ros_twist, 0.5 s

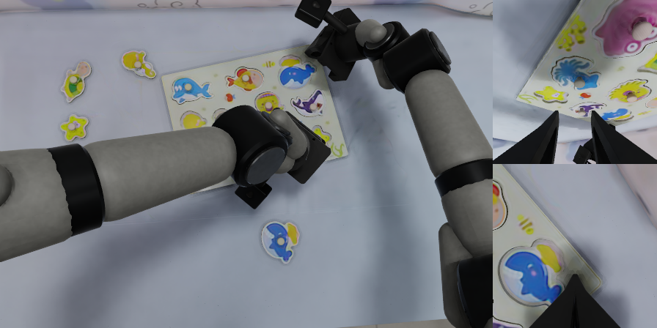R 580 -227 19, 26 44 -86, 87 -50 1, 0. L 408 -176 61, 30 -30 -91, 68 74 -2, 32. Camera 292 -55 620, 14 -6 -99, -5 -100 6

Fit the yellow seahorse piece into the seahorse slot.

right_twist: {linear: {x: 0.000, y: 0.000, z: 0.000}, angular: {x: 0.00, y: 0.00, z: 0.00}}
right_gripper: {position: 0.000}
left_twist: {linear: {x: 0.005, y: 0.001, z: 0.006}, angular: {x: 0.00, y: 0.00, z: 0.00}}
left_gripper: {position: 0.032}
